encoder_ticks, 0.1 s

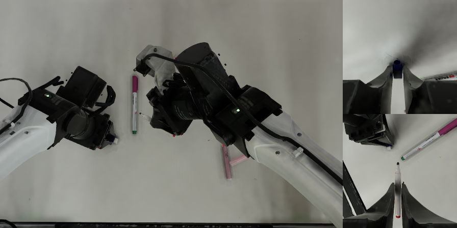R joints 39 100 69 -21 -31 1, 268 21 120, 10 74 -66, 78 -47 -41, 8. L joints -28 102 56 -44 0 -95, 243 140 13, 1 -1 -100, 93 -38 1, 12. Camera 163 -14 736, 18 0 -98, 1 -100 0
2492,3187,2828,1814,1693,2058,8,1735,3206,2682,1545,2048,971,12

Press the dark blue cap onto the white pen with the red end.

2492,3187,2827,1815,1693,2058,0,1732,3174,2720,1469,2043,970,0
